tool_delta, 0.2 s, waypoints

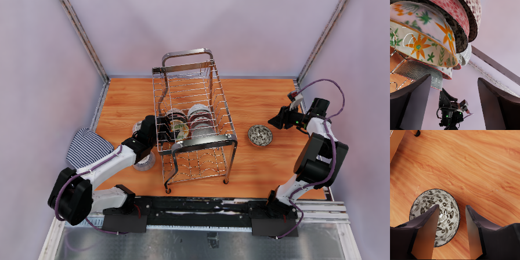R 347 837 546, -60 46 65, 80 29 53, 35. L -102 797 502, 30 54 78, -13 -79 60, 67. Camera 961, -2 86 51, 100 2 0

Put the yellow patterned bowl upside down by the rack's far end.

R500500500500499500501 L510501524501501501470
